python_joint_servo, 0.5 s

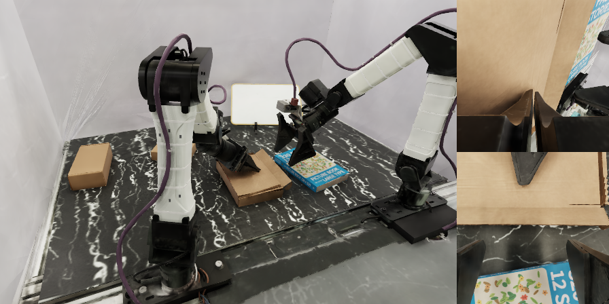R joints 21 91 45 -10 -53 -49, 265 -81 77, 3 86 -51, 100 -4 -2, 88. L joints -29 106 48 7 37 -54, 270 11 43, 14 -77 -62, 13 -61 78, 0. Camera -352 336 506, 80 -31 -51, -36 -93 0
right.servo_j([0.359, 1.591, 0.779, -0.180, -0.931, -0.856])
right.gripper.move(0.088)
left.servo_j([-0.505, 1.856, 0.841, 0.116, 0.648, -0.949])
left.gripper.move(0.000)

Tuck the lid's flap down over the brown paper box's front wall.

right.servo_j([0.456, 1.660, 0.775, -0.010, -0.878, -0.729])
right.gripper.move(0.089)
left.servo_j([-0.505, 1.867, 0.839, 0.129, 0.647, -0.948])
